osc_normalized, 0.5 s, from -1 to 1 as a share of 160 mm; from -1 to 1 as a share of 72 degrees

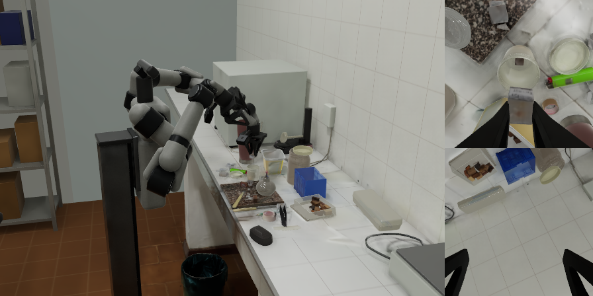R 277 -251 383, 78 4 -63, 29 86 41, 89. L 444 12 122, 3 1 -100, -57 82 -1, 21. Camera -368 -1632 814, 35 87 -34, 93 -38 0

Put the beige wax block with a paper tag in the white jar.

[0.000, 0.000, 0.000, 0.000, 0.000, 0.000, -0.98, 0.007, -0.015, -0.145, -0.002, 0.006, -0.002, 0.65]
